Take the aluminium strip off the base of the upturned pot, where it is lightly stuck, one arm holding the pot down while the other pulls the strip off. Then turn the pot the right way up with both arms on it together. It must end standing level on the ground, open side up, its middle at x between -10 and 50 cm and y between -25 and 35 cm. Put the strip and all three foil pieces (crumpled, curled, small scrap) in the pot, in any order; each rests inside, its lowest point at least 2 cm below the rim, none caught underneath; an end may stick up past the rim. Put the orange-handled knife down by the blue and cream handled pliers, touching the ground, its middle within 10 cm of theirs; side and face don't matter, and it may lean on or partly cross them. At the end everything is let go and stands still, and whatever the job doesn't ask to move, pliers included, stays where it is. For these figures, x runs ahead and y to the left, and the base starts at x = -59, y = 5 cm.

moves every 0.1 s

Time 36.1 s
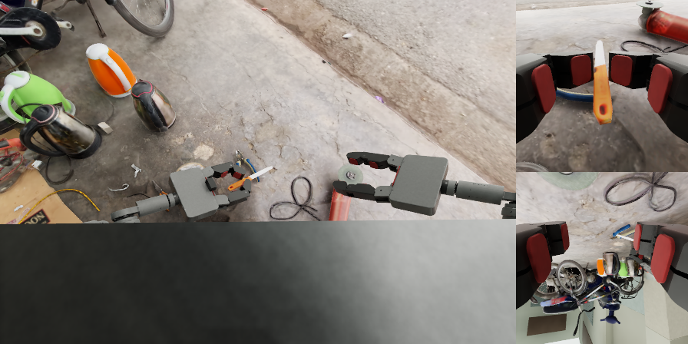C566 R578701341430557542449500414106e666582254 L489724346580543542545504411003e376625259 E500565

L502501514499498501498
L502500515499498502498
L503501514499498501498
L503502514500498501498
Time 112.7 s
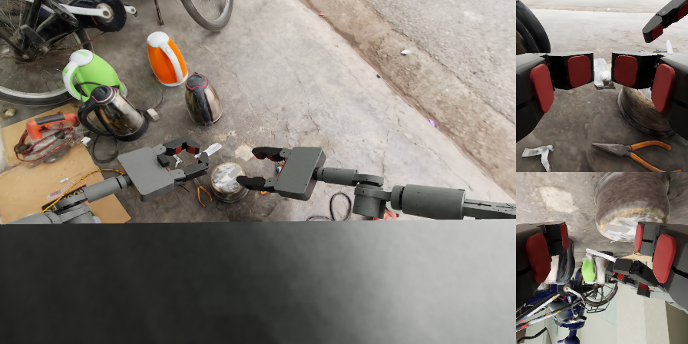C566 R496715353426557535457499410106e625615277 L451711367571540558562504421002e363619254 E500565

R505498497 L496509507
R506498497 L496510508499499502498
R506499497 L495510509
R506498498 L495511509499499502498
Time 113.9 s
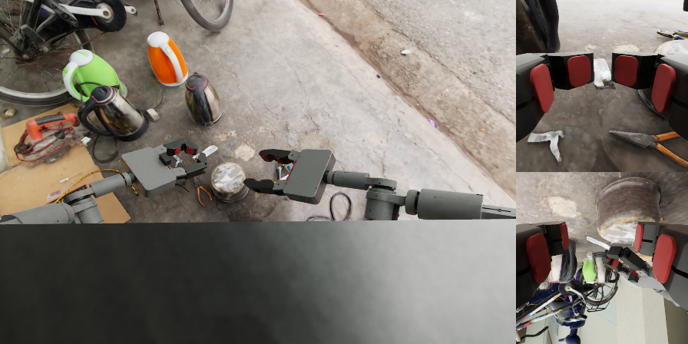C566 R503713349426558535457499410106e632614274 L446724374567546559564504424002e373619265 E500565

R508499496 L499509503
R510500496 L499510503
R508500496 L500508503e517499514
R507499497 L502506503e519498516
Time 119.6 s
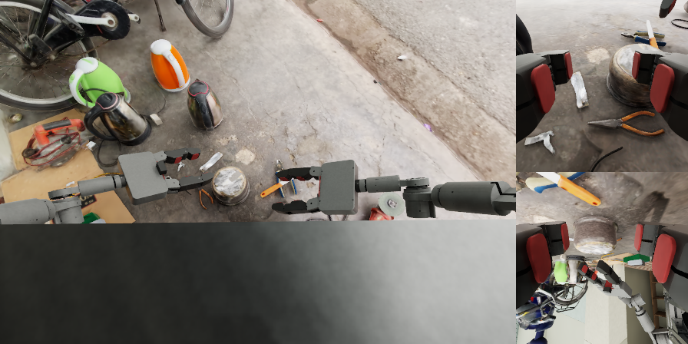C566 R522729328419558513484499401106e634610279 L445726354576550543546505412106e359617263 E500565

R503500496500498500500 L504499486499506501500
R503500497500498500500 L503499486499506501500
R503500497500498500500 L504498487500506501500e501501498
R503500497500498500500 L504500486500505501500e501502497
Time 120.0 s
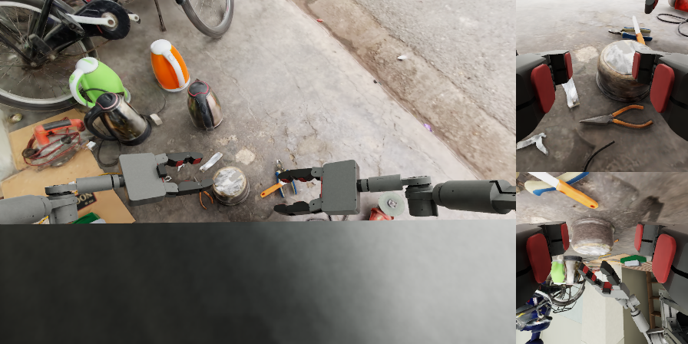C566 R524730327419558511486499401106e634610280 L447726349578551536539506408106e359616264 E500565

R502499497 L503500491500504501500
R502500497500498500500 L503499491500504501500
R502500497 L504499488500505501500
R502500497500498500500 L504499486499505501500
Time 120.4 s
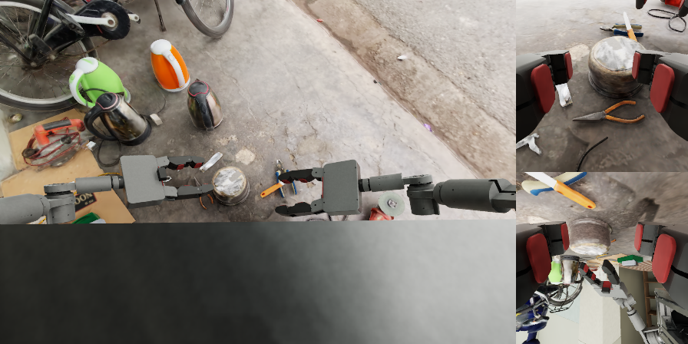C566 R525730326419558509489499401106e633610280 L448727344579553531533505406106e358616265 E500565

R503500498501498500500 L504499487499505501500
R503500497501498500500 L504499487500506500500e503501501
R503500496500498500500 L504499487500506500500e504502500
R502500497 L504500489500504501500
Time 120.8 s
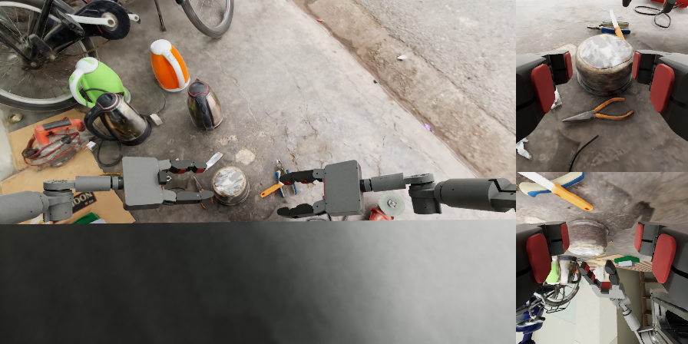C566 R526730325419558507491500400106e633610280 L450727338581554524525505403106e359615266 E500565

R502500498500498500500 L504500489500504501500
R503500497 L504499488499505501500
R503500497500498500500 L503499487499505501500
R503500497500497500500 L504499487500505501500
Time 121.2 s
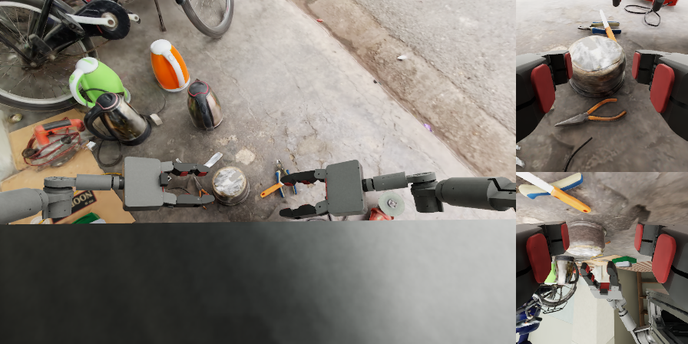C566 R528730324419558505494500400106e632610281 L451727333582555518519505402106e358614267 E500565

R502500497 L503500487500505501500
R502499497 L503499489500505501500
R502499497500498500500 L503499490500504501500
R502500498 L503500491500504500500e504503499
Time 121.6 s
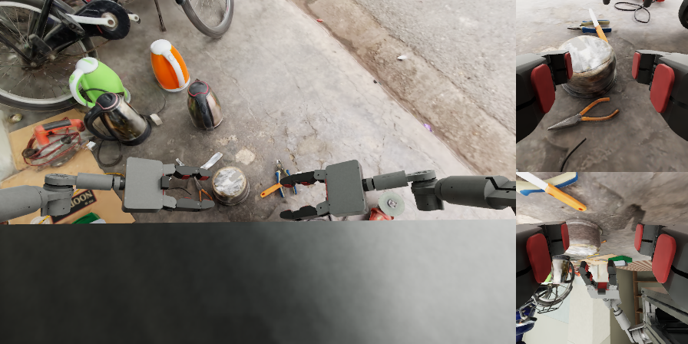C566 R528730322418557502497499400106e631610281 L453727329582556513512505401106e358613268 E500565

R501500498 L503499492499504500500e506504500
R501500498500499500500 L503499491499503501500
R502500499 L502500493500503501500
R501499499 L502500494
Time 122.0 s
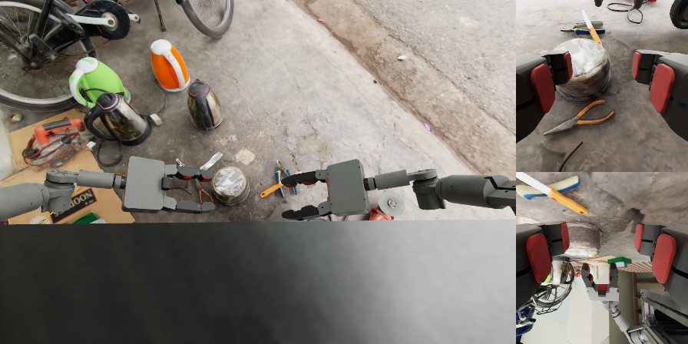C566 R529731322419558502498500400106e631610281 L454726327582556509508505400106e359614268 E500565

R501499499500499500500 L502500495500502500500
R501500499 L502500494
R501500499 L501499495500502500500
L501499496
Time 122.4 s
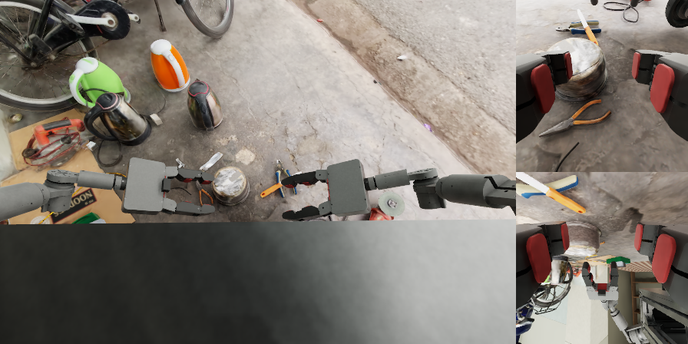C566 R529730321418558501499499400106e631610282 L454726324582556507506504400106e359614268 E500565

R501500499500499500500 L502498497500502500500
L501500497
R501500499 L501499497500502501500
L501499496
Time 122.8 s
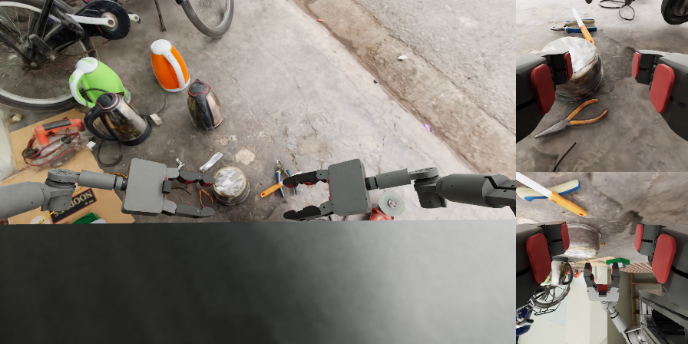C566 R530731322419558500499500400106e630610282 L455727322582557505503504400106e359614269 E500565

R500499499500499500500 L502499497e503502499
R500499499 L501500497500501500500e505503500
R501500498 L501499497500502500500e505501502
L502498496
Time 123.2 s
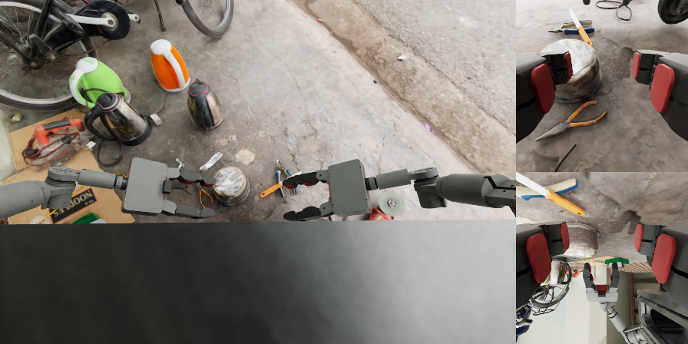C566 R530731321419558500500500400106e630610282 L455726321582558503500505400106e359614269 E500565

L501500496499502500500
R501500499500499500500 L501500497
L501499498
hold
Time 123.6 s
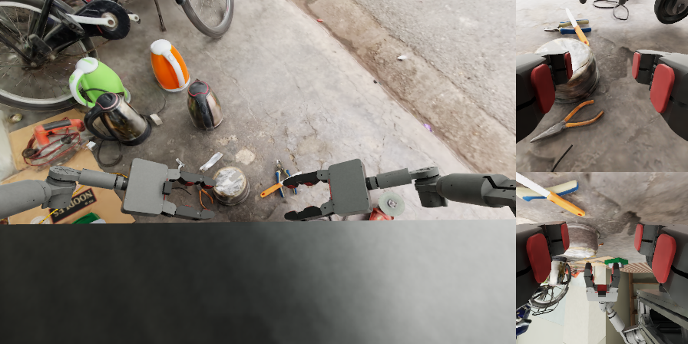C566 R531731321419558499501500400106e630610282 L455727320582558502499504400106e360614269 E500565

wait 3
B504505499
B507508499
B510512498
B513514498
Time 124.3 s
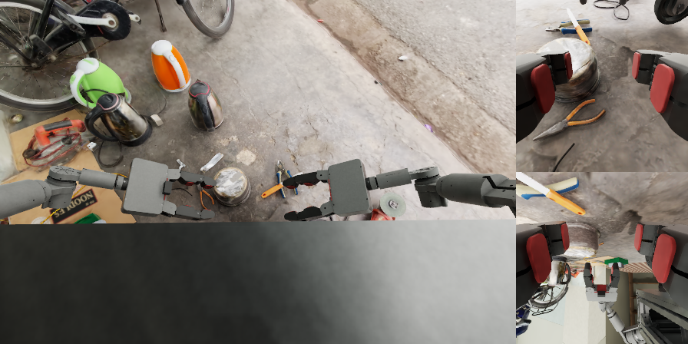C566 R530731321419558499501500400106e629610282 L455726320582558502499504400106e359614270 E500565

B514515498
B514515498
B514515498
B514515498
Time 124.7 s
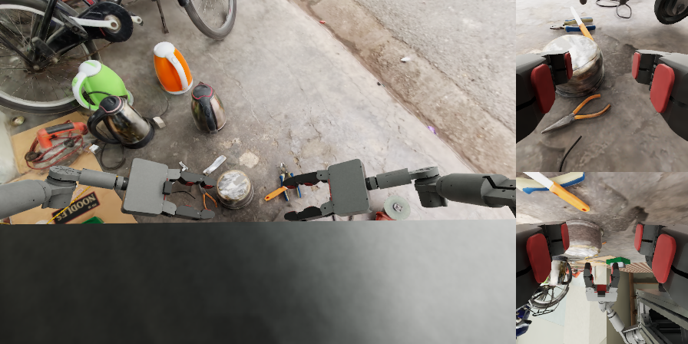C566 R532727319419558501499500400106e630607279 L457723320582558500497504400106e360611271 E500565

B514515498
B514515498
B514515498
B514515497
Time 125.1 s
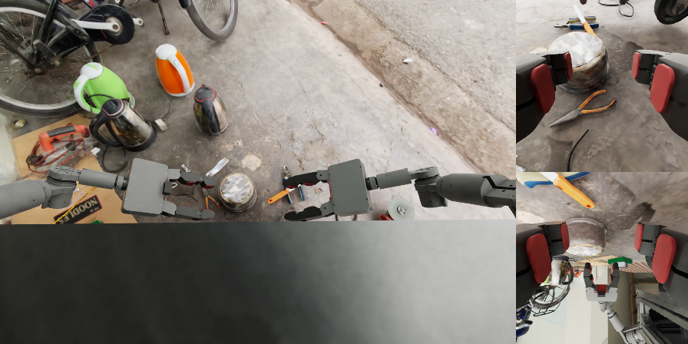C566 R532724320419558501499500400106e630604280 L457720321582558500497504400106e360608272 E500565

B514515497
B514515497
B513515498
B513515498
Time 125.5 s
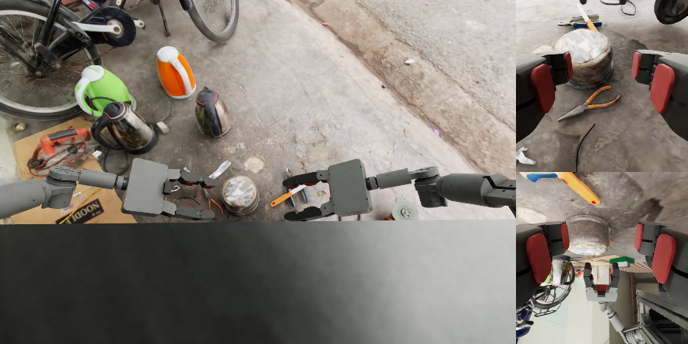C566 R529726322419558500500500400106e627605283 L454721322582558501499504400106e358609272 E500565

B513515498
B514515498
B514516497
B514516497
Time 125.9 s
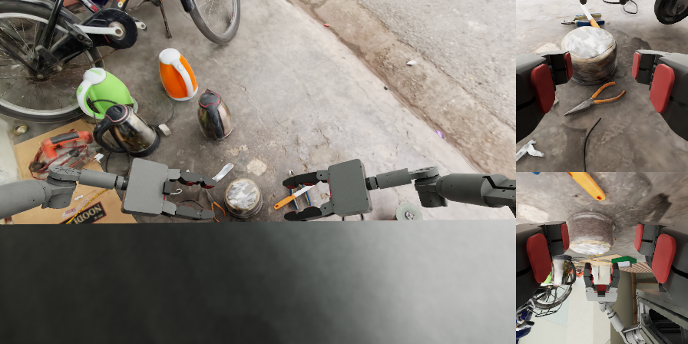C566 R528726323419558499501500400106e627605285 L453721322582558502500504400106e357609271 E500565

B514516497
B514515498
B514515498
B514515498
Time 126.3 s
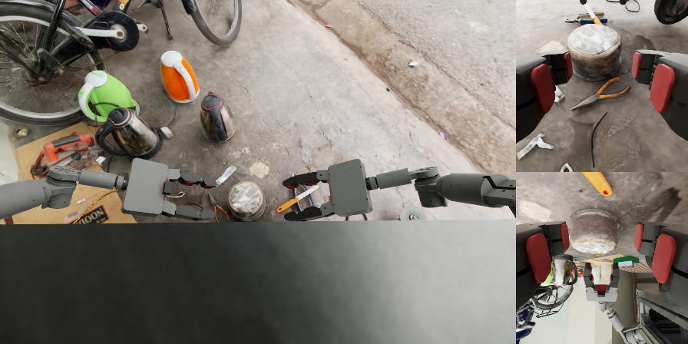C566 R532726320419558499501500400106e631606282 L457722319582558502500504400106e361610269 E500565

B514515498
B514515497
B514515497
B514515497
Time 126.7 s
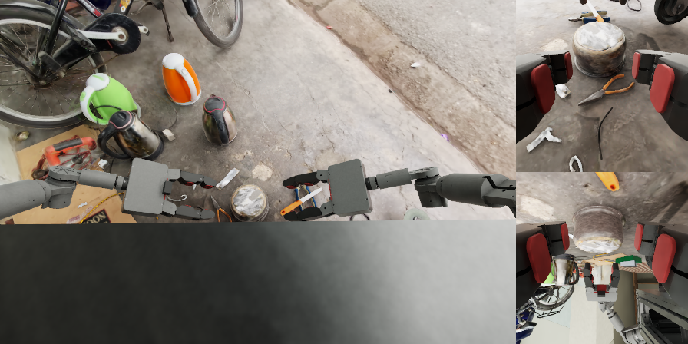C566 R528728320419558500500500400106e626608280 L452724319582558501499504400106e357611269 E500565

B510512498
B507508499
B504505499
hold
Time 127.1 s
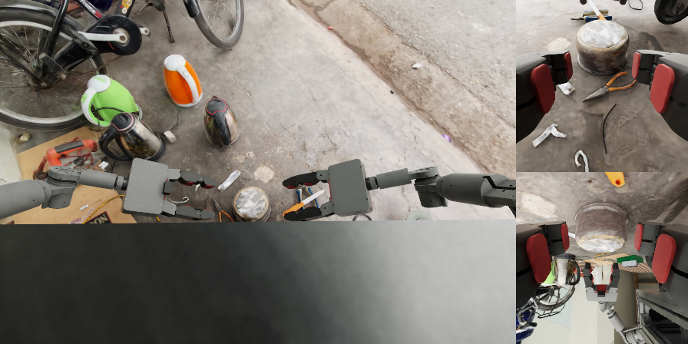C566 R530721323419558500500500400106e628601283 L455716323582558501499504400106e359604273 E500565

hold
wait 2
R498504500 L503506500
R496509500 L505511500
R494511499 L507512500
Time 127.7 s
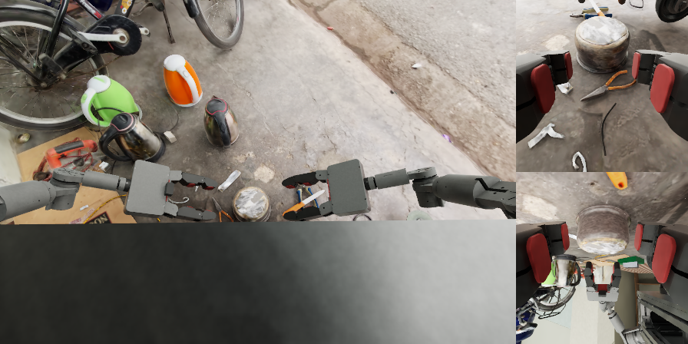C566 R529723324419558500500500400106e624603282 L456720322582558501499503400106e362605274 E500565

R493510498 L507512501
R493510499e469519488 L507512501
R494511499e478521492 L507511501
R495508496 L505507500
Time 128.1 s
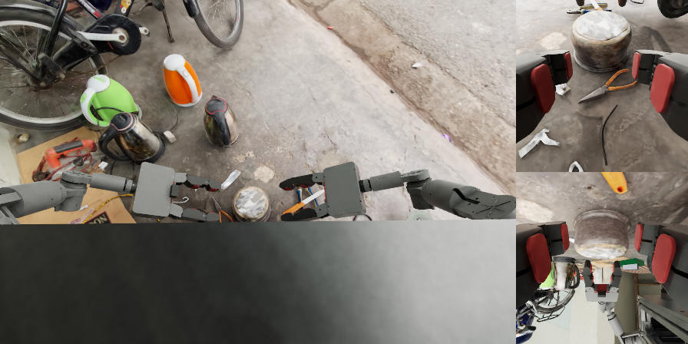C566 R527729319419558498503499400106e616612277 L459725318582557502500504400106e370609271 E500565

R496509499 L505510499e507508501
R495509501 L505512500
R494511501 L508512501e502513498
R494513500 L507514500e496518495
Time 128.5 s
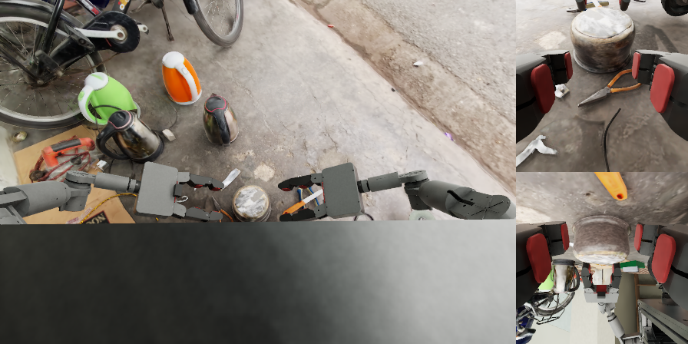C566 R527732323419558499501499400106e615614279 L463729323582557501499504400106e373612277 E500565

R494512499 L505515499
R496512500e488514504 L505514501
R497508500e488509505 L505508501
R493505502500500501500 L508507499e499508497
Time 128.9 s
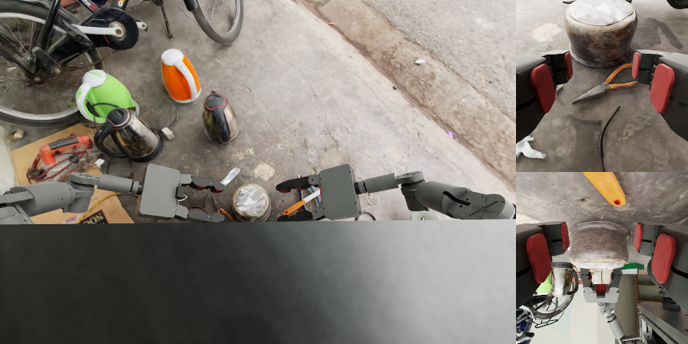C565 R526732322419558499500499400106e614613279 L465729322582558501498503400106e376612278 E500565

R490505501 L511506501e503507498
R489506500e490501505 L512508500
R490505499e491502507 L511507499
R491505500e491503506 L511505500
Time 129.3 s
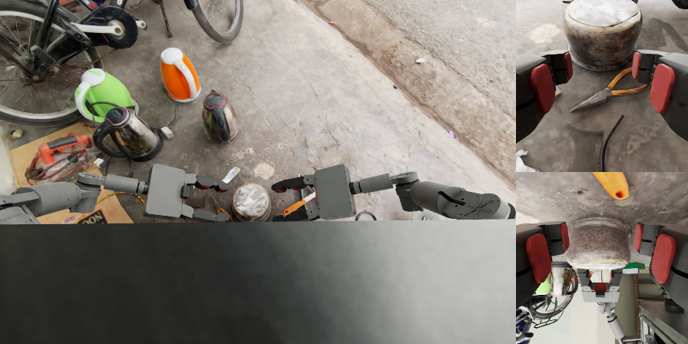C566 R522732319419558498502499400106e614614278 L470731319582558502500503400106e379613274 E500565

R492504502e491503506 L509505499e501506497
R493504501e492503505 L508504500e500506497
R494503501 L506505500
R494501500 L506503500
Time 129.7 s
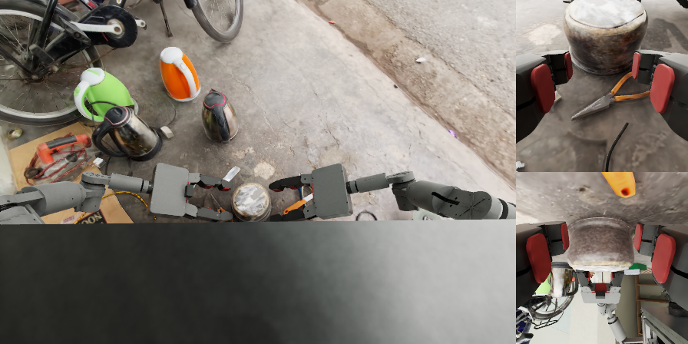C566 R519732320418558498502499400106e611614279 L473731320582558502501503400106e381613275 E500565

R493501501 L507501500
R493501501e491498504 L506501499
R494500500e492498504 L506500499
R495500500e492499504 L505500500
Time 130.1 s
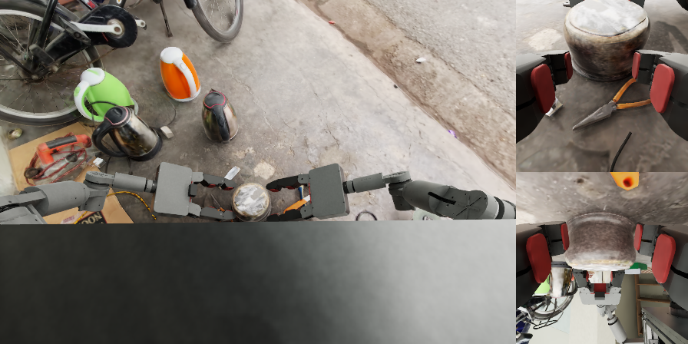C566 R517732320418558498502499400106e610614280 L476730321582557503500504400106e382613274 E500565

R496500500e491499503 L504501500
R496501500e491499503 L504501500
R497501500e491499503 L503501500
R497500501e491499503 L502501500
